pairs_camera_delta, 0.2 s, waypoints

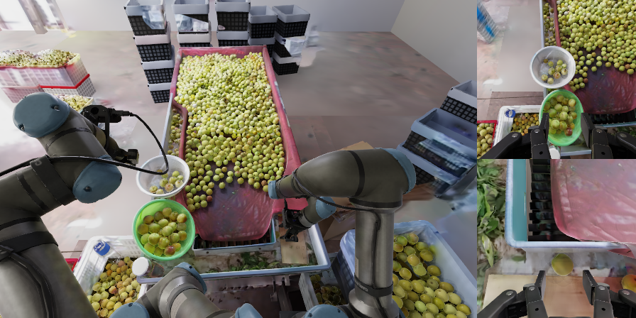R 205 344 1098, -43 54 73, 0 -81 59, 52. L -329 9 674, -1 25 97, 100 1 1, 45. Camera 1083, 2 -68 -73

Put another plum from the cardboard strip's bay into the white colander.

R: position x=+0 y=+0 z=+0 rotation rx=-0.1 ry=+0.0 rz=+0.0 grip=-1 | L: position x=+0 y=+0 z=+0 rotation rx=+0.1 ry=+0.0 rz=+0.1 grip=-1
